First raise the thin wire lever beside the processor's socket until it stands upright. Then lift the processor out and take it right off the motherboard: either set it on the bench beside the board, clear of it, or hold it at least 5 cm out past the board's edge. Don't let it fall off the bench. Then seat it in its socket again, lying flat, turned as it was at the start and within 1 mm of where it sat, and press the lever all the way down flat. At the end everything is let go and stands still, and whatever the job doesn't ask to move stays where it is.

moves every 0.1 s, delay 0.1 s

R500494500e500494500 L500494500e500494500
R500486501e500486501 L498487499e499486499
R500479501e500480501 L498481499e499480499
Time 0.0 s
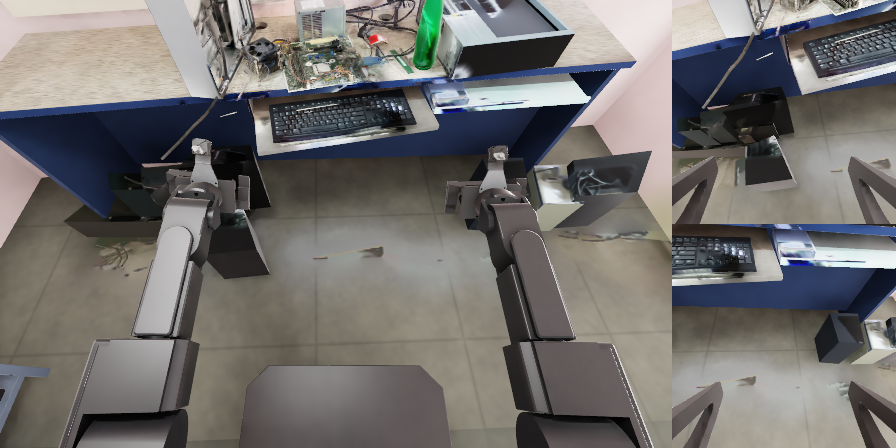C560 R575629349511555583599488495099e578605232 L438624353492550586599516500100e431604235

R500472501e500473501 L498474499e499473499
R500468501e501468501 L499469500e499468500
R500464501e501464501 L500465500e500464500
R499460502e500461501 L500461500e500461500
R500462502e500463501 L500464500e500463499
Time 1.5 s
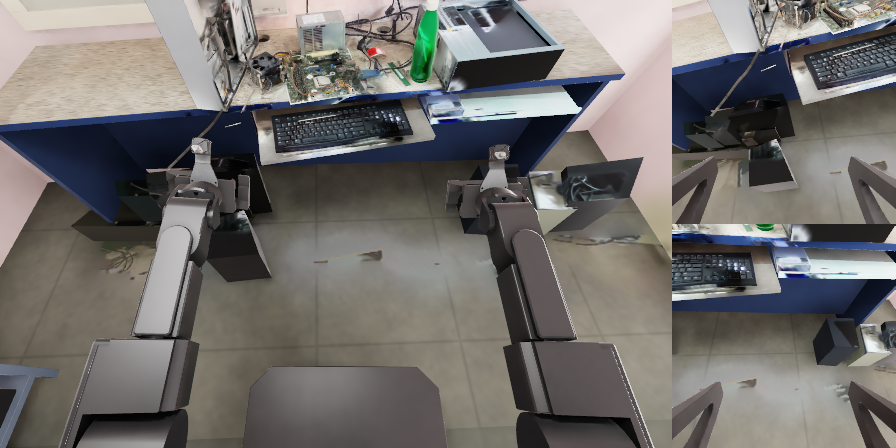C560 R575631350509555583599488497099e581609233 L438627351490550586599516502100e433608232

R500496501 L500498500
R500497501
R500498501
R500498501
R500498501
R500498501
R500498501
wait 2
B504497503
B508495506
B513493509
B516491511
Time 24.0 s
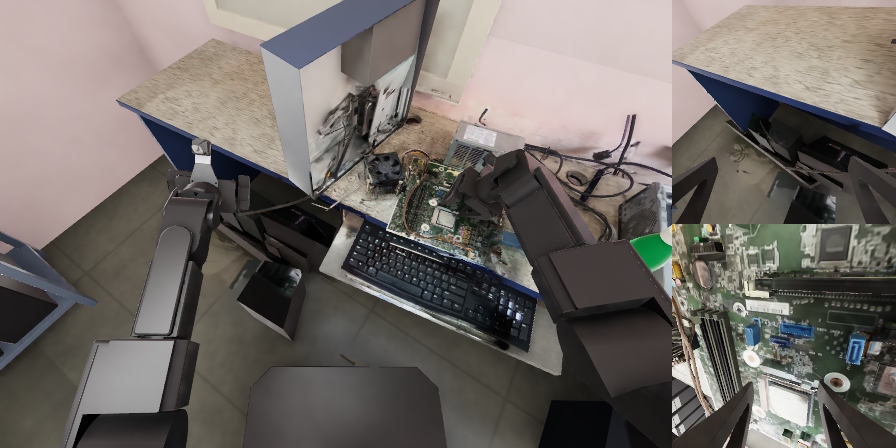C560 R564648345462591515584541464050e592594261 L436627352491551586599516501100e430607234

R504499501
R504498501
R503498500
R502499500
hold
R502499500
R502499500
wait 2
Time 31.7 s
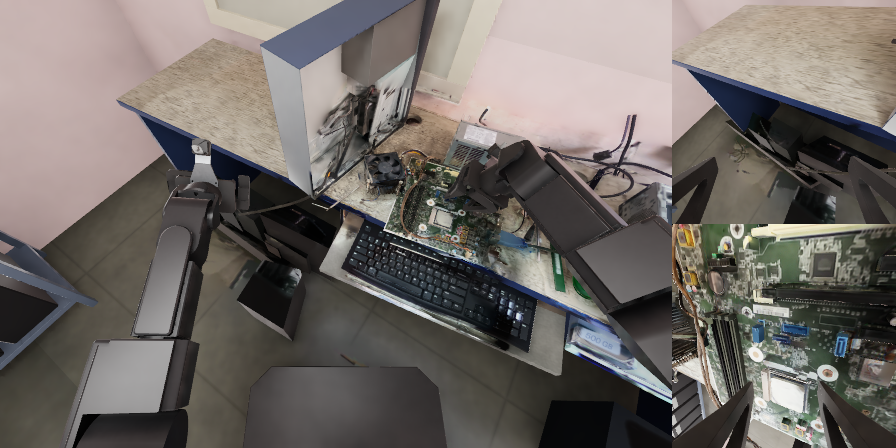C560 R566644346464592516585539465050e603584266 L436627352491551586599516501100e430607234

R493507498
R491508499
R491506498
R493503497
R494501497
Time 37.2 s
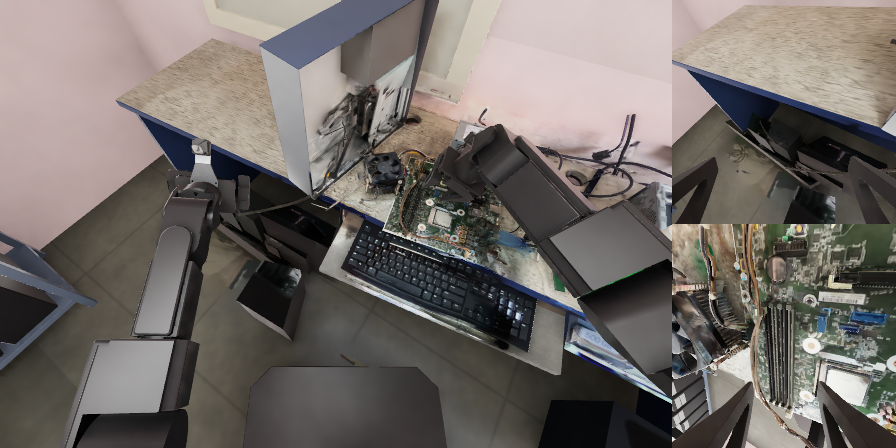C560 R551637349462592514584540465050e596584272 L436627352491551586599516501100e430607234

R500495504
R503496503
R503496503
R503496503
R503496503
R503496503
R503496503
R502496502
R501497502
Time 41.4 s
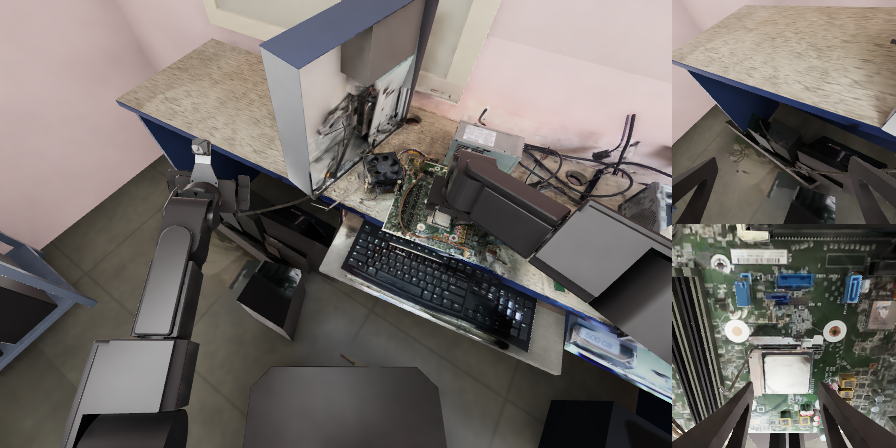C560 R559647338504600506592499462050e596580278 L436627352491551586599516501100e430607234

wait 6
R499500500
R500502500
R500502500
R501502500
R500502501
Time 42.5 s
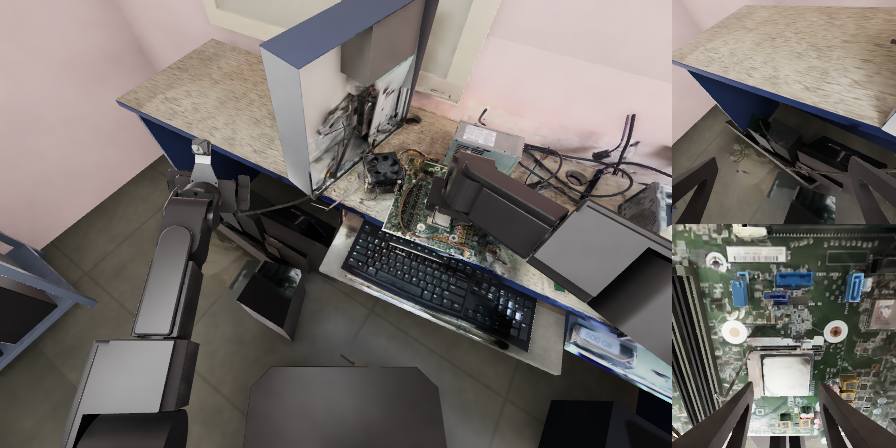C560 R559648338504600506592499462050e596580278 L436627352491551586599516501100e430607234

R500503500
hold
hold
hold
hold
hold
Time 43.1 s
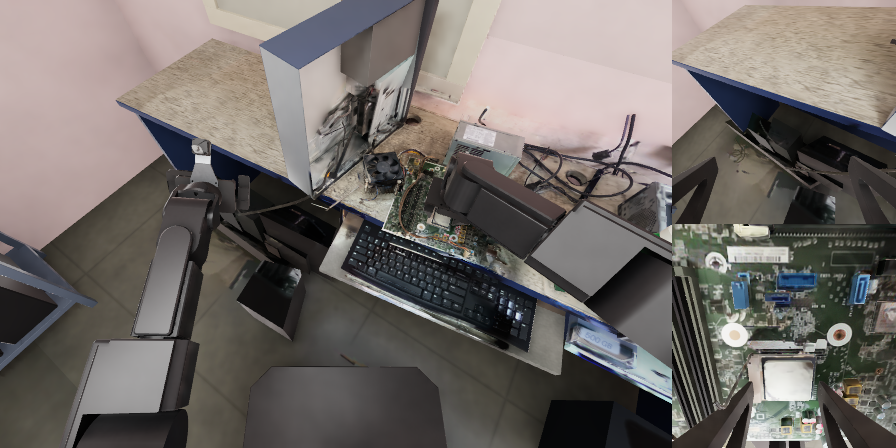C560 R558649338504600506592498462050e595580278 L436627352491551586599516501100e430607234

hold
hold
R501499500500500500495
R501499500500500500495
R501499500500500500490
R501499500500500500490
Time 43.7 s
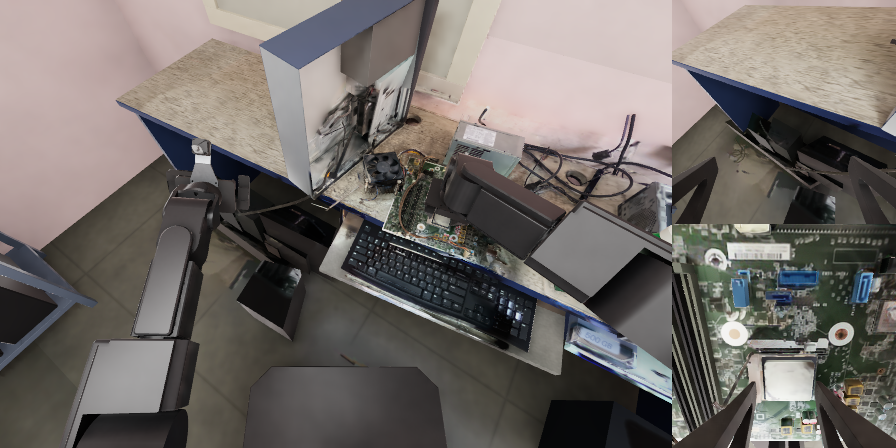C560 R558649338504600506593499462042e595581278 L436627352491551586599516501100e430607234

R501499500500500500490
R500499500500500500490
R500499500500500500491
R500499500500500500495
R500499500500500500495
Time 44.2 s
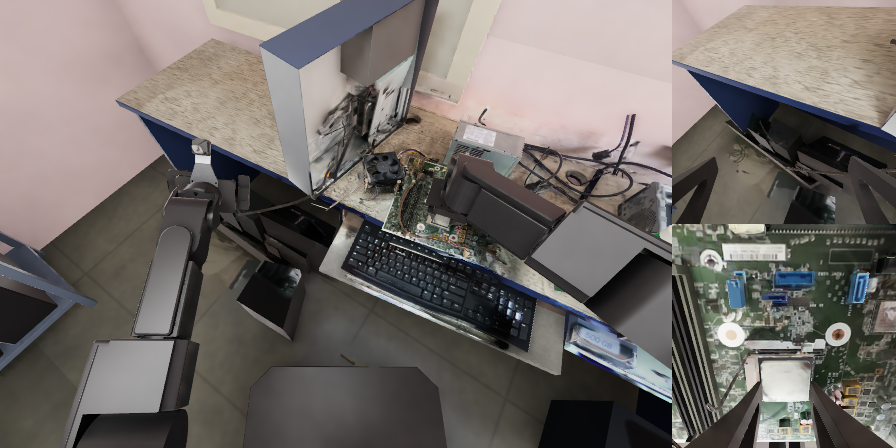C560 R558649338504600506592498462036e595581278 L436627352491551586599516501100e430607234

R500499500500500500495
R500499500500500500505
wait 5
R500498500
R500497501
R500495501
R500494501
R500492501
R499490501
R499485501
R499480501
R498472500504499499500
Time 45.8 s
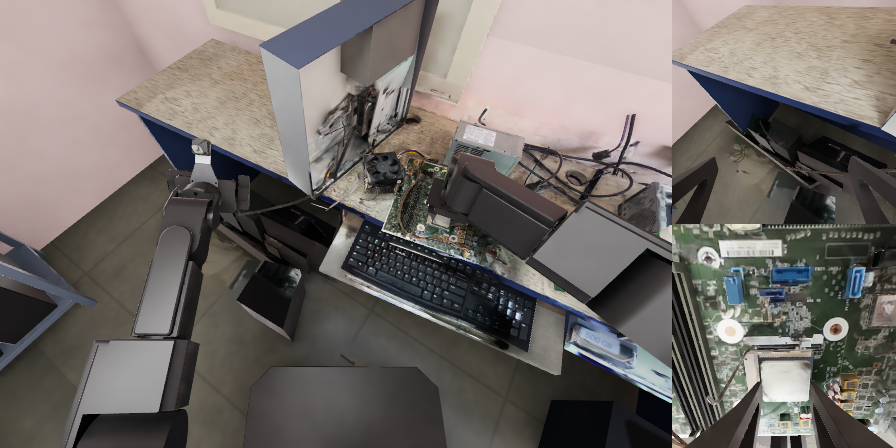C560 R558648337503600504592499461036e597580277 L436627352491551586599516501100e430607234

R498465500506499498500
R493460497510497498500
R490459494513497496500
R484470481513496497500e510494497
R479480471512496497500
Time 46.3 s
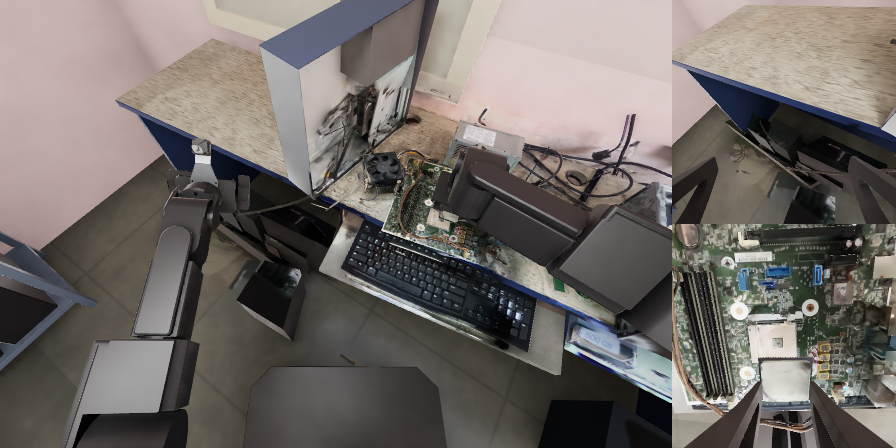C560 R558635333510598517591498458036e601578276 L436627352491551586599516501100e430607234

R484487477506496499500
R484494474505496499500
R488494472508499498500
R481496464507496499500
R479499460505496499500
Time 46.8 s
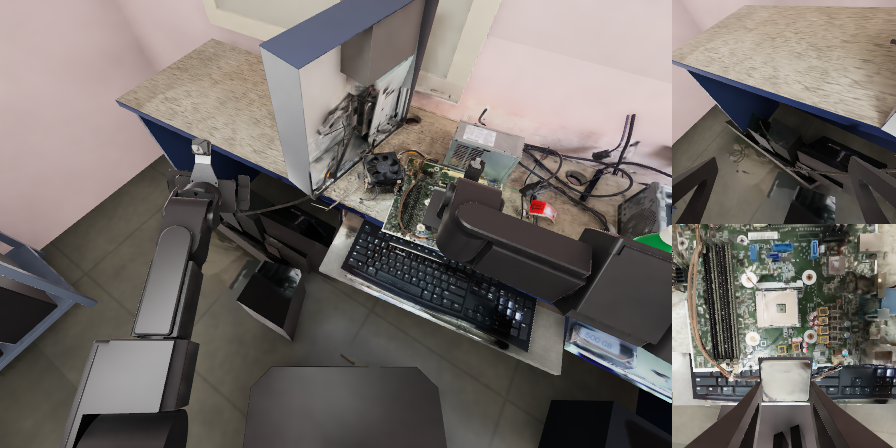C560 R552632320517593533591498459036e600582271 L436627352491551586599516501100e430607234

R479499463504498500500
R479502466502499501500
R485499476503500501500
R490495486503500501500
R491492489503500501500
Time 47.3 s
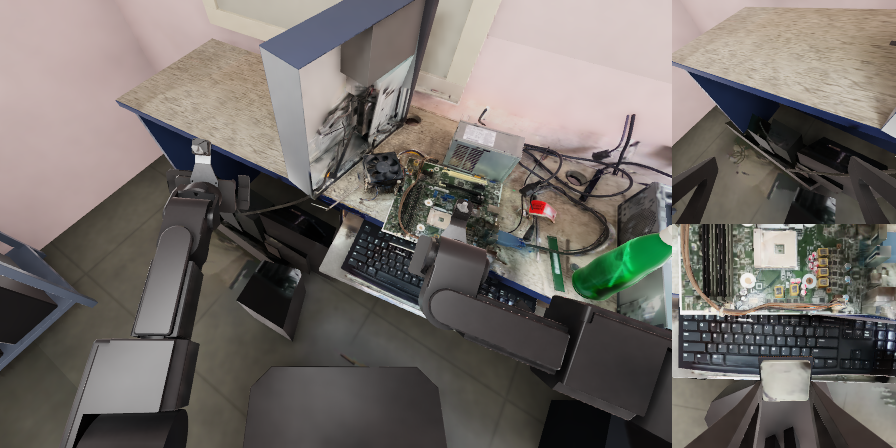C560 R545635305519590538592496462036e596593258 L436627352491550586599516501100e430607234

R494490495e494505482 L499497499
R494491494502500502500 L499499499
R494492493502502503500
R494492495503500501500e486515467
R492494493502501503500e484516466
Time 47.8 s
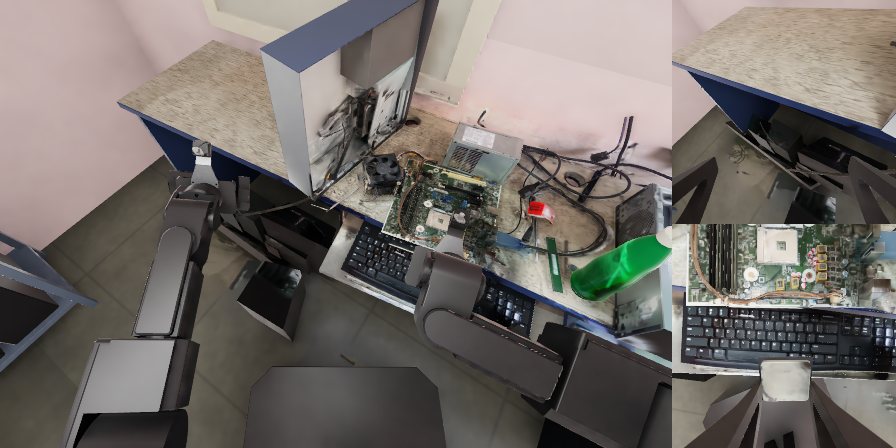C560 R543631300520589542593496464036e592595247 L434624350490550586599516502100e429603231

R493495491501503504500
R496491496503501501500
R498489502504501501500e490506482
R496491501502500502500e490505484
R496494497501502504500
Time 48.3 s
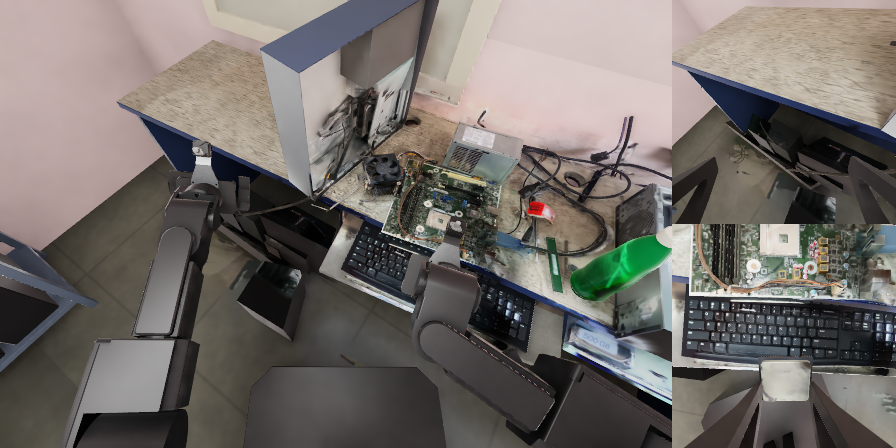C560 R542632297520589542593497463036e588600237 L434624350490550586599516502100e429603231

R499492503
R499490505
R500491504
R500491504
R500492504
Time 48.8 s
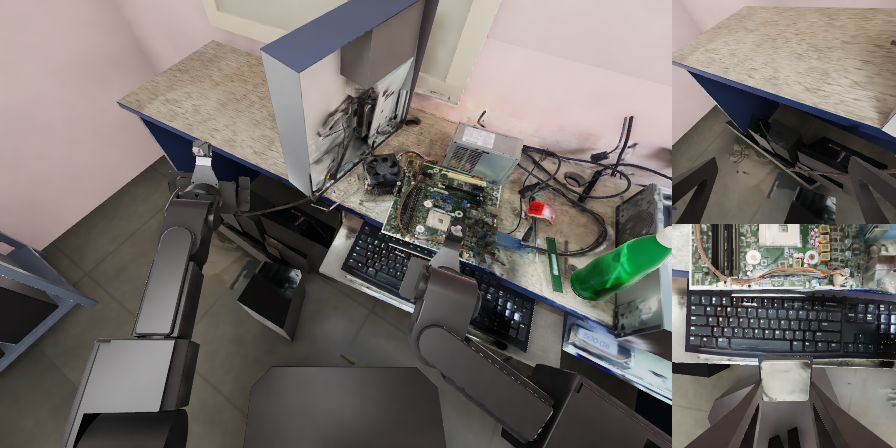C560 R541632295519589542593499462036e586601233 L434624350490550586599516502100e429603231

R500495503
R500497502
R500498500
R500498500
R500498500
R500498500
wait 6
R506498514497500501500
R512498527494500502500
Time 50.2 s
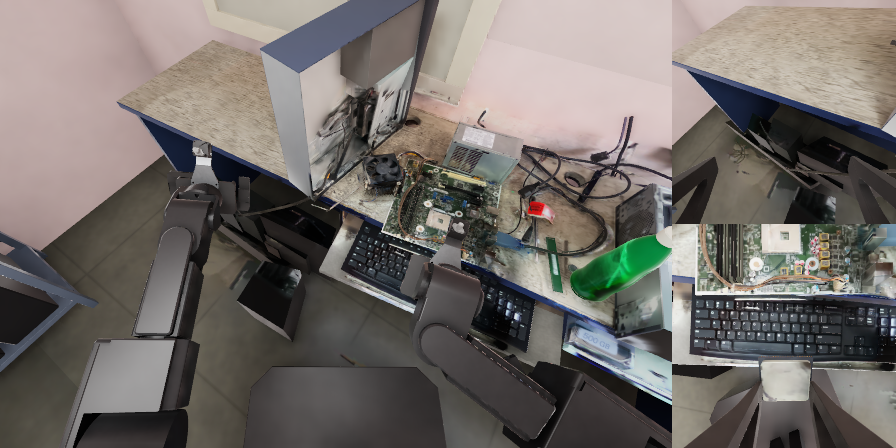C560 R541631296517589542593500463036e587600235 L434624350490550586599516502100e429603231

R519496539495502501500e502494520
R518498529496503500500e498498508
R515504522494504502500
R509506524492501504500
R517500536494502503500
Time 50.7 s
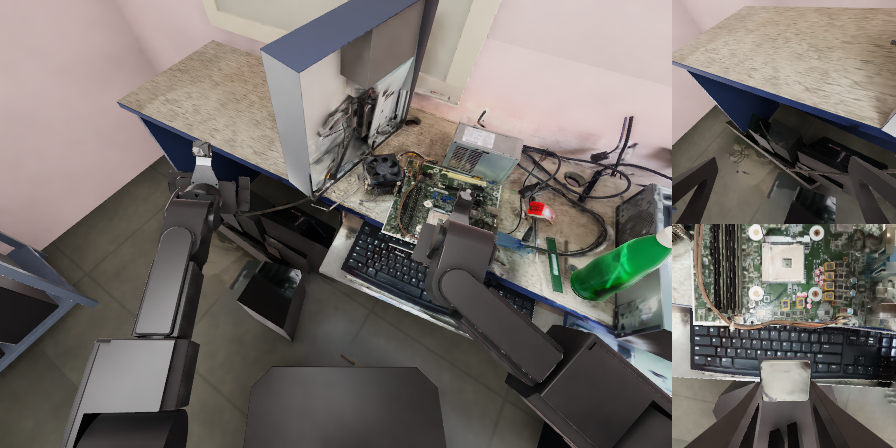C560 R546631309513594533593500464036e589598243 L434624350490550586599516502100e429603231

R516496530497503502500
R518502525496503502500
R518508525492501503500e511484523
R524507532492502502500e512480530
R523498529497502499500
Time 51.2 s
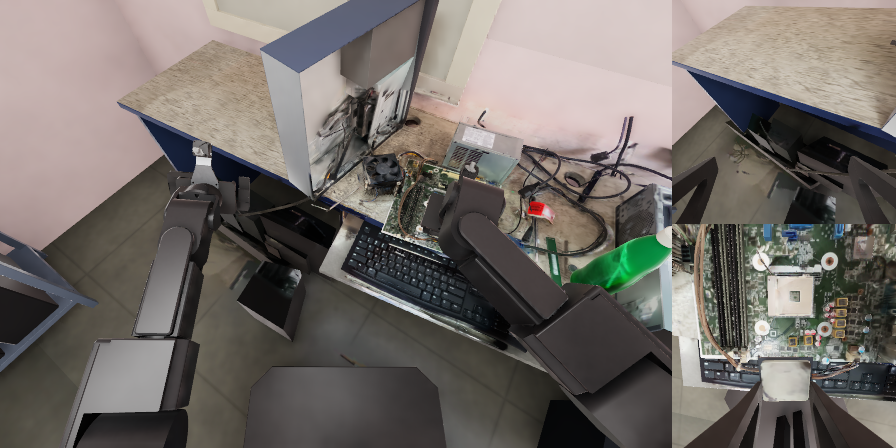C560 R551631323505597524593504464036e591593253 L434624350490550586599516502100e429603231

R515510520494502502500
R511521515490501505500
R516521519489504504500e502485522
R511513520495504503500e503485521
R512511515
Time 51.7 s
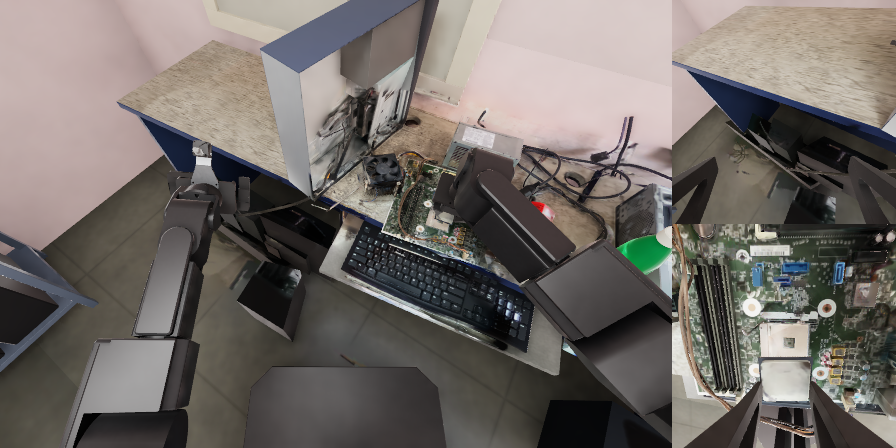C560 R557635337499599515593506463036e593587263 L434624350490550586599516502100e429603231

R509517503
R505519497496501500500
R501515496497501500500e500496503
R498513497e500496504
R500512497
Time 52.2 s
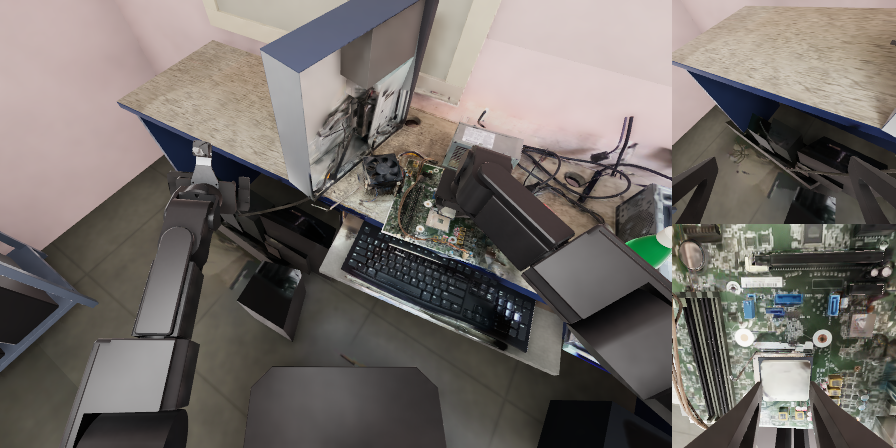C560 R558641338500599514593505463036e593585267 L434624350490550586599516502100e429603231

R503507500
R501507500
R498508500
R498506498
R496504497e499497503
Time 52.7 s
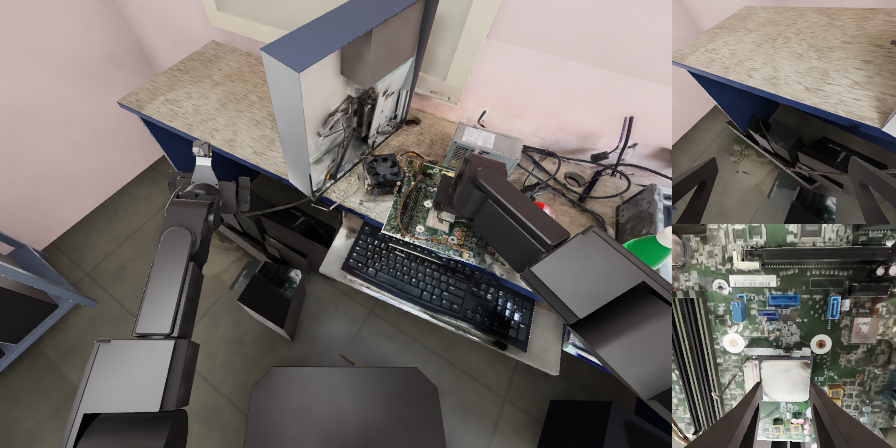C560 R560644338502599514593503463036e593585267 L434624350490550586599516502100e429603231

R496503498e500497503
hold
hold
hold
hold
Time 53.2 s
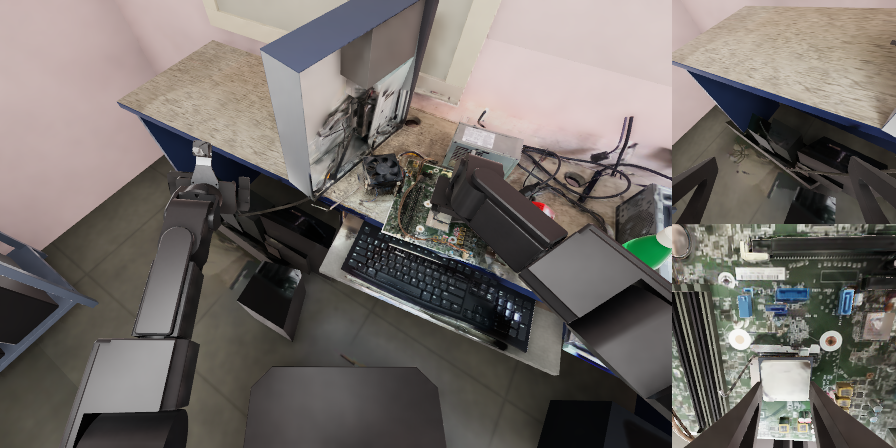C560 R559644338500599513593504463036e593585268 L434624350490550586599516502100e429603231

hold
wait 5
R498499498
R497500496
R496502494
R496503492
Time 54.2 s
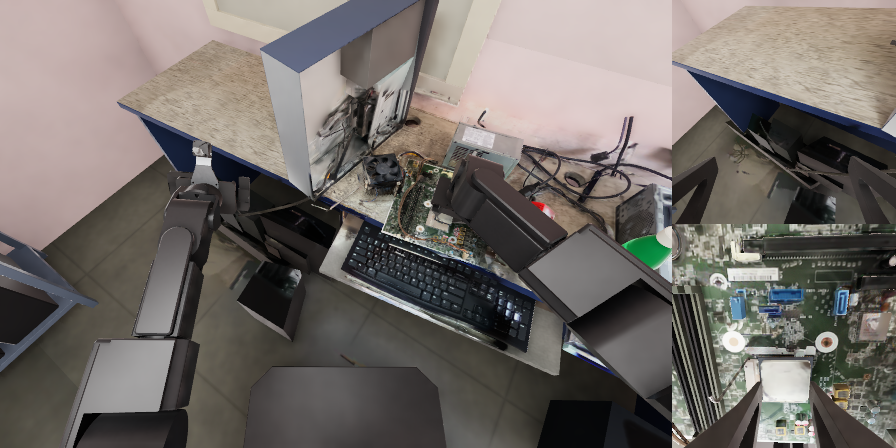C560 R559645338501599513592504462036e593585267 L434624350490550586599516502100e429603231

R495501493
R495501494
R495500496
R496499497
R496499497
R496499497
R496499497
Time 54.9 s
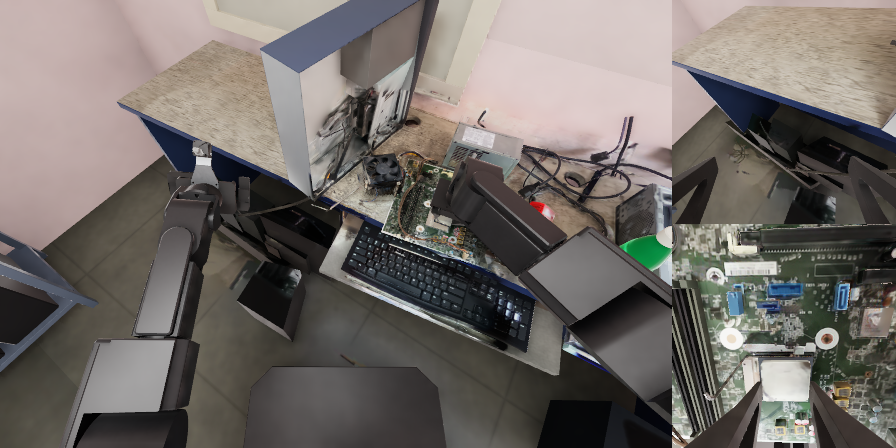C560 R559645337501599513592504462036e593585267 L434624350490550586599516502100e429603231

R497499498
R498499499
R498499499
R499499499
hold
hold
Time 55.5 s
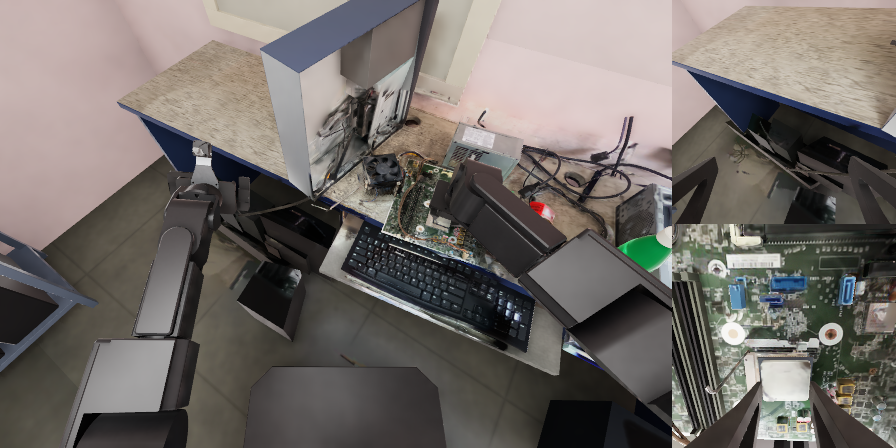C560 R558646336501599513592504462036e593586266 L434624350490550586599516502100e429603231

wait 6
R499499499
hold
R499500499
R499500499
hold
hold
hold
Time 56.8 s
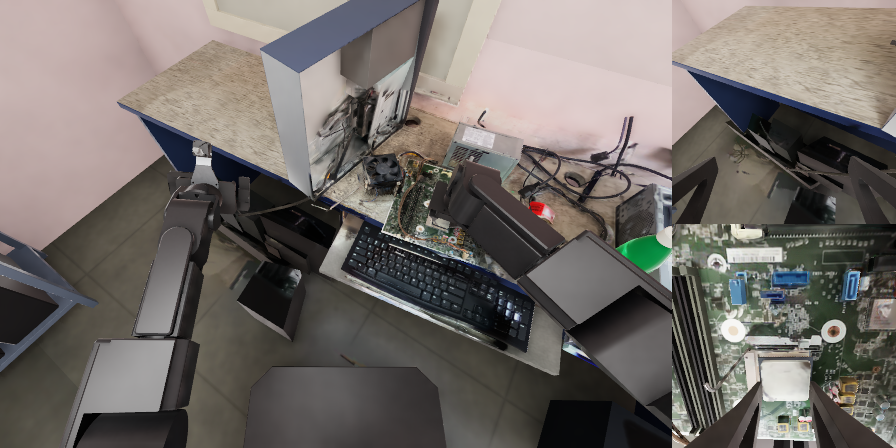C560 R558646336500599513593504462036e593586266 L434624350490550586599516502100e429603231

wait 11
R500499501
R500499501
R500500500
R500500501
R500501500
hold
Re502495503
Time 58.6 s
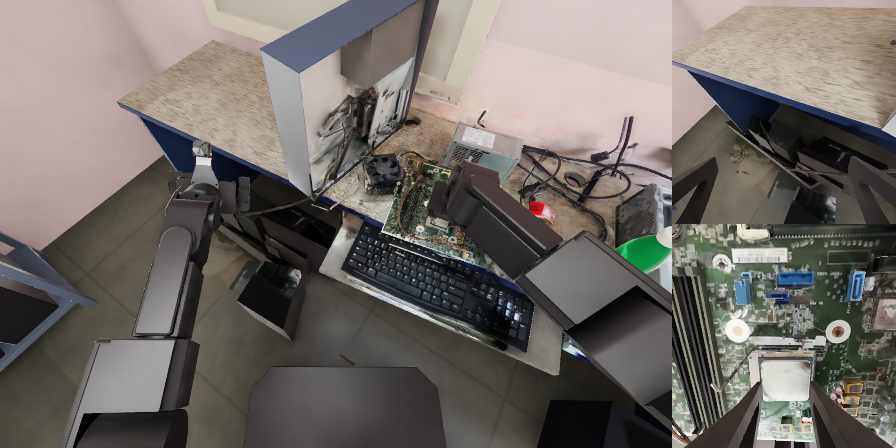C560 R557646336500599513593505462036e592586266 L434624350490550586599516502100e429603231

R502501500e503495503
R503501499
R503500499
R503500500
hold
hold
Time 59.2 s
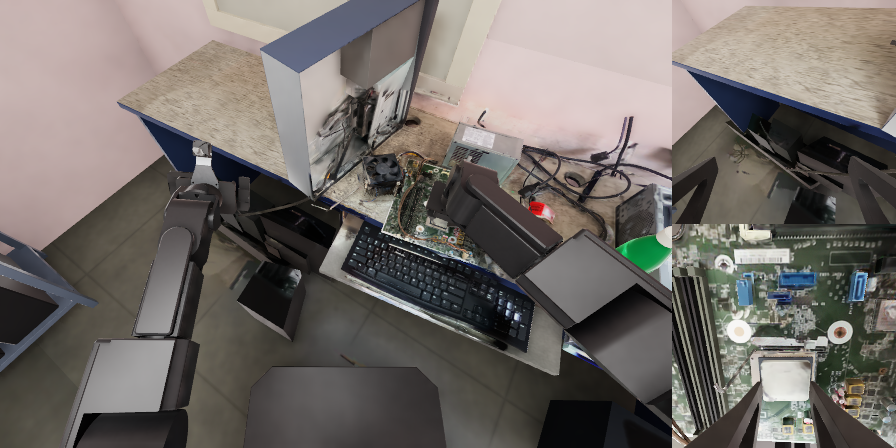C560 R557646336500599514593505462037e592586267 L434624350490550586599516502100e429603231

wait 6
R503499499
R506498498
R508498499
R509498500
R504498500
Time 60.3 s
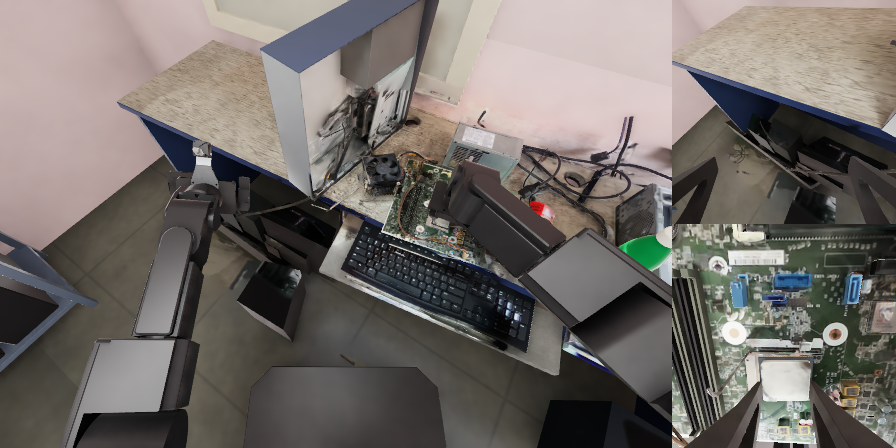C560 R558646336500599513593505463037e593585267 L434624350490550586599516502100e429603231

R502498499
R501498499
R499499498
R499500498
R498501498
R498501498e501497501
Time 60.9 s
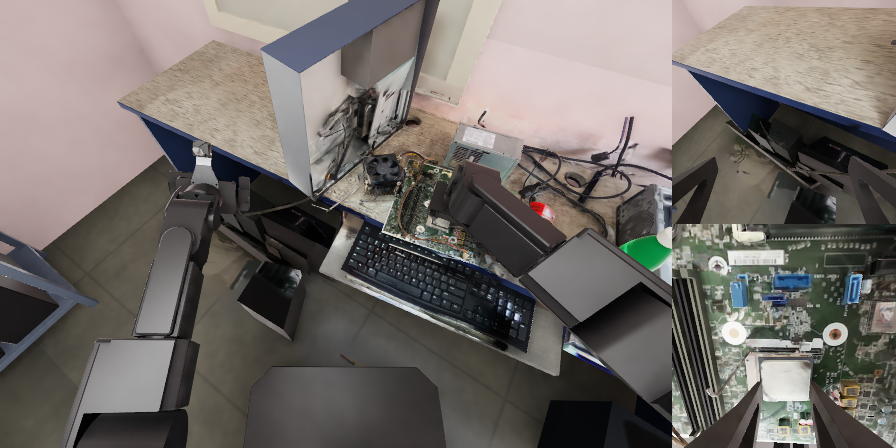C560 R558646336500599513593505462037e593585267 L434624350490550586599516502100e429603231

R499501498e502497501
R500501498
R500501498
R500501498
R500501498
hold
hold
R500500498
R500500498
R500500498
hold
hold
R500499498
R499498499
R499499498
hold
R499500498
R499501498
R499501498
R499501498
R499501498
R499501498
R499501498
R499501498
hold
R499501498
R499501498
hold
R499501498
hold
R499501498
R499500499
R499498499
R499499499
hold
R499500499
R499501499
R499501498
R499501498
R499501498
R499501499
R499501498
R499501498
R499501499
R499501498
R499501498
hold
R499501498
R499501499
R499501498
R499500499
R499498499
R499498499
R499499499
R499500499
R499501499
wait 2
R499501498
R499501498
R499501498
R499501498
R499501498
R499501498
R499501498
R499501498
hold
R499501498
hold
R499500498
R499499498
R498499498
R498499498
R498499498
R498499498
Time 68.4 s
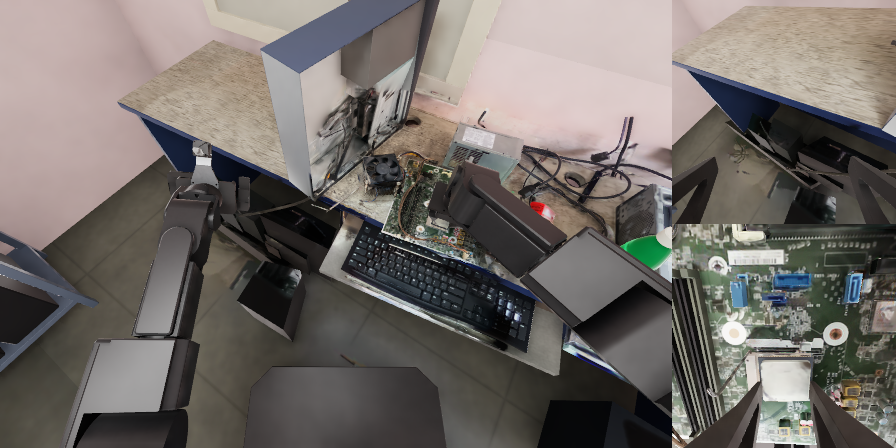C560 R558647336500599513592505462037e594585267 L434624350490550586599516502100e429603231

R498499498
R498499499
R498499499
R498499499
R498499499
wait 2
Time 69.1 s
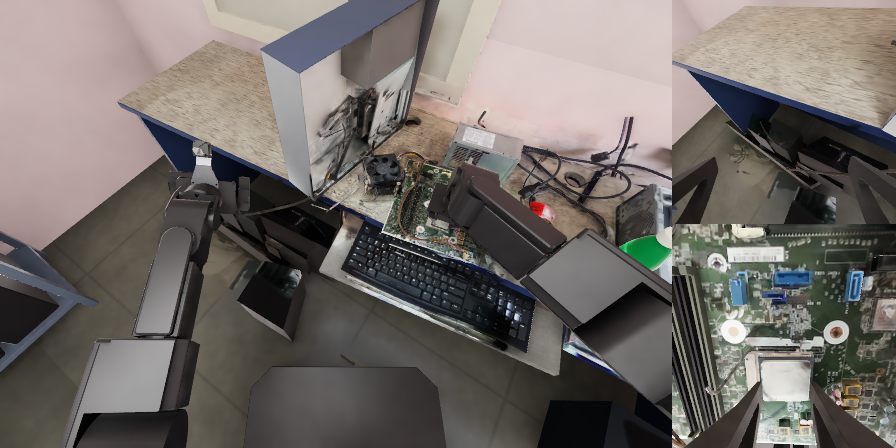C560 R558647336501599514593504463037e594585267 L434624350490550586599516502100e429603231

hold
R500499500500500500514
R500499500500500500509
R500498502
R501496504
R501496503
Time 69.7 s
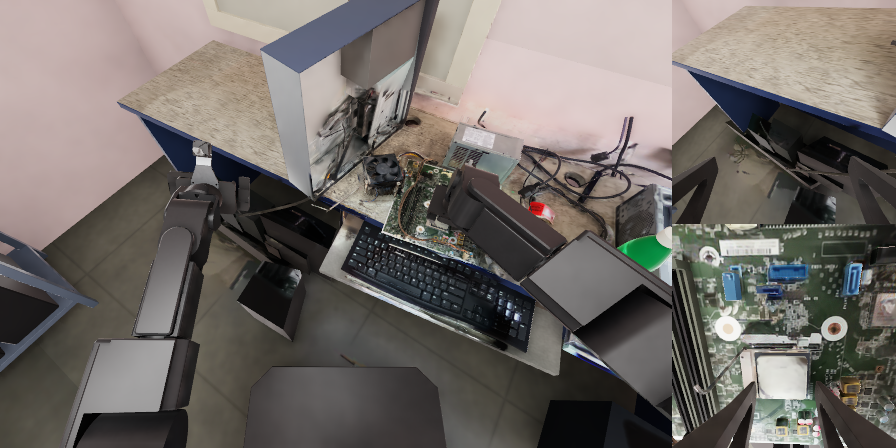C560 R558647335501599513592504462046e594585267 L434624350490550586599516502100e429603231

R500496503
R500496503
R500496503
R500497503
R499498502
R500498501
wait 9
R501498501
R500497501
R500495501
R499495500
R499493500
R500492500
R500487502
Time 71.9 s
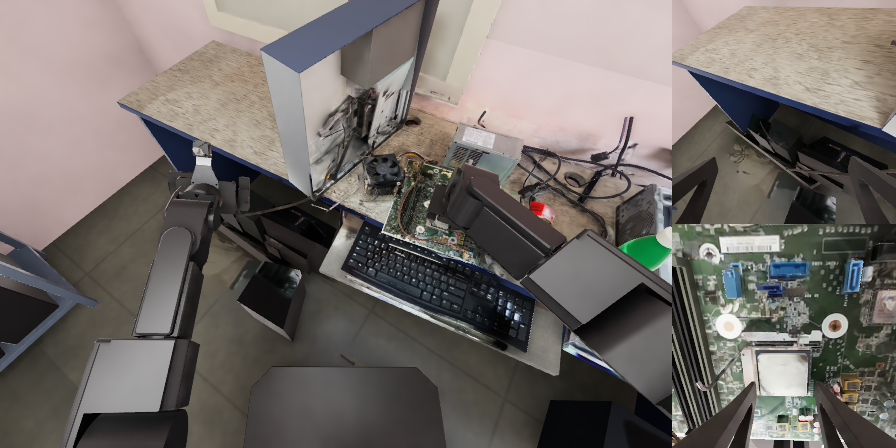C560 R557647334500599511592504462046e594584268 L434624350490550586599516502100e429603231

R502483502
R491477507502499500495
R480473512502499500495
R471473518495498500490e487476539
R466477519489497501490e480469548
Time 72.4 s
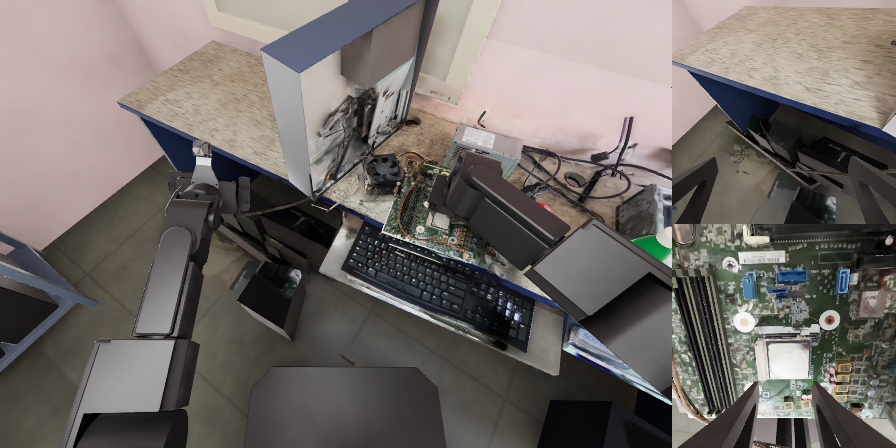C560 R554640336501600508592503461039e594581272 L434624350490550586599516502100e429603231

R482483519492498498490
R494495516497501499490
R497505510498500499490
R496505509498501499490e492487514
R498502508500500500490e497486513
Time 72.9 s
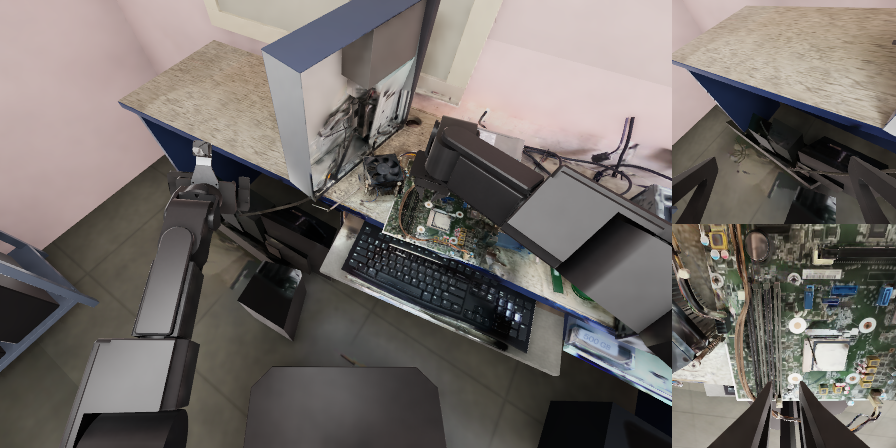C560 R548636344498600497592500461017e589573287 L437625352491550586599516501100e431604233

R507497512502499498491
R508503505500501499494
R508504501500502499495
R506504498500501500495
R506503498e506494500
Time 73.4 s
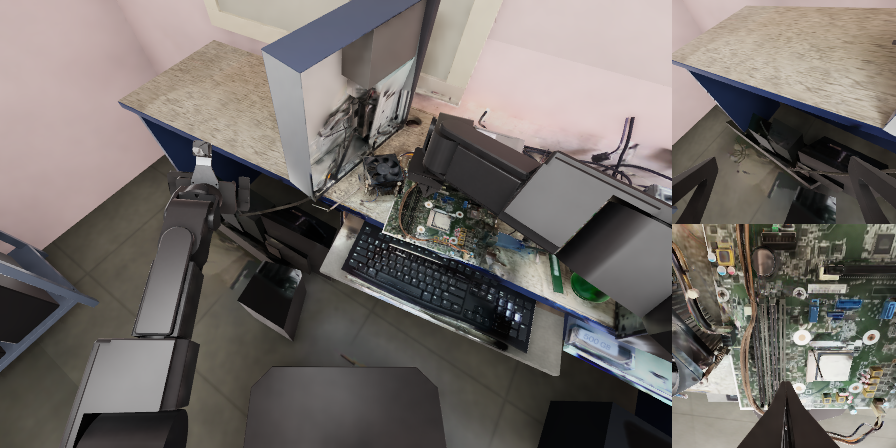C560 R550636348501600500593499463000e589569290 L437625352491550586599516501100e431604233

R508504497e508494500
R513503498
R507498501501500499505
R502498500
R501498501
